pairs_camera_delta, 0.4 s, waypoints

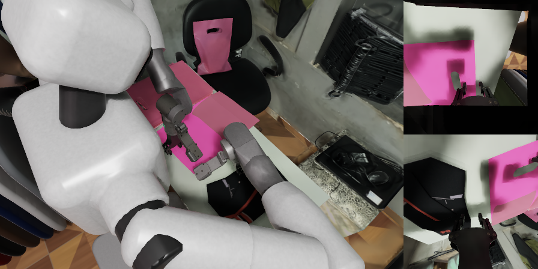R 117 104 912, 9 31 95, -46 -83 32, 42. L -102 54 988, -5 52 85, -74 56 -38, 40. Camera 869, 0 -57 -82

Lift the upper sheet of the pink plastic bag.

R: position x=+1 y=+1 z=+0 rotation rx=-0.2 ry=+0.1 rz=+0.0 grip=-1 | L: position x=+0 y=+6 z=+10 rotation rx=+0.1 ry=+0.1 rz=+0.0
